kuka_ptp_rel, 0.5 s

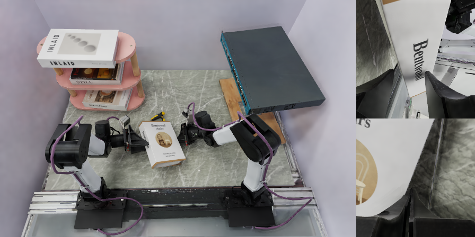R joints 33 107 40 27 -32 21, 269 -10 24, 26 80 -55, 56 -58 -59, 0. L joints -1 99 19 40 75 -52, 219 132 90, 20 -97 -16, 4 -15 99, 46. Camera -179 8 966, 52 -2 -85, -2 -100 2

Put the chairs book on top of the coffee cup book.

R: PTP_REL {A1 0.24, A2 -0.20, A3 -0.10, A4 0.06, A5 0.32, A6 0.43}
L: PTP_REL {A1 1.23, A2 -7.23, A3 0.72, A4 -10.00, A5 0.60, A6 2.10}
L: GRIP(53.2)
